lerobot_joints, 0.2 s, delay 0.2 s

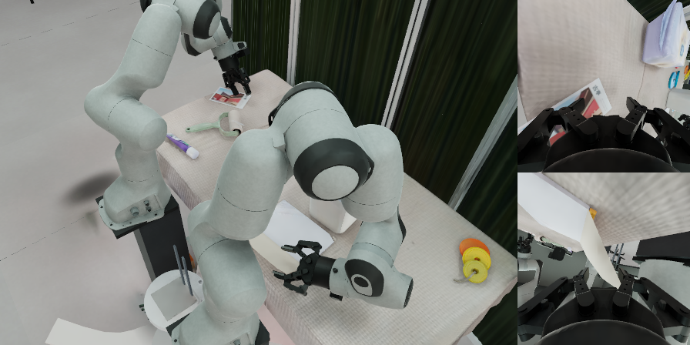R joints -12 16 -15 -155 36 100 -63, 186 -211 86, -42 84 -36, -78 -53 -33, 60. L joints 18 42 21 -101 -48 111 14, 521 503 29, 7 -57 -82, 11 -81 58, 85. Camera -205 -661 1092, 38 55 -74, 83 -56 1
{"right_j1.pos": -12.3, "right_j2.pos": 16.2, "right_j3.pos": -15.0, "right_j4.pos": -154.6, "right_j5.pos": 36.1, "right_j6.pos": 100.4, "right_j7.pos": -63.1, "right_grip.pos": 71, "left_j1.pos": 18.3, "left_j2.pos": 42.2, "left_j3.pos": 21.0, "left_j4.pos": -101.1, "left_j5.pos": -48.3, "left_j6.pos": 111.3, "left_j7.pos": 14.4, "left_grip.pos": 100}

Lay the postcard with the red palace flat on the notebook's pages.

{"right_j1.pos": -12.3, "right_j2.pos": 16.2, "right_j3.pos": -15.0, "right_j4.pos": -154.6, "right_j5.pos": 36.1, "right_j6.pos": 100.4, "right_j7.pos": -63.1, "right_grip.pos": 70, "left_j1.pos": 19.7, "left_j2.pos": 43.6, "left_j3.pos": 21.4, "left_j4.pos": -98.8, "left_j5.pos": -47.5, "left_j6.pos": 110.0, "left_j7.pos": 14.9, "left_grip.pos": 100}
